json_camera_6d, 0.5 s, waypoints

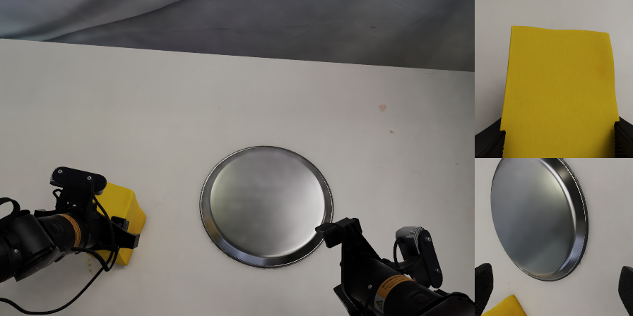R 146 151 606, -29 -9 95, 33 92 19, 95. L -221 109 687, 12 4 99, 97 22 -13, 55. Camera 734, 0 -52 -85
{"right": {"position": [0.146, 0.151, 0.606], "rotation": [0.897, -0.371, 0.240, 0.332, 0.925, 0.186], "gripper": 0.095}, "left": {"position": [-0.221, 0.109, 0.687], "rotation": [0.223, -0.975, 0.015, 0.967, 0.219, -0.129], "gripper": 0.055}}

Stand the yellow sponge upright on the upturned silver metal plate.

{"right": {"position": [0.148, 0.154, 0.606], "rotation": [0.893, -0.382, 0.236, 0.348, 0.921, 0.173], "gripper": 0.096}, "left": {"position": [-0.221, 0.109, 0.687], "rotation": [0.222, -0.975, 0.014, 0.967, 0.219, -0.130], "gripper": 0.050}}
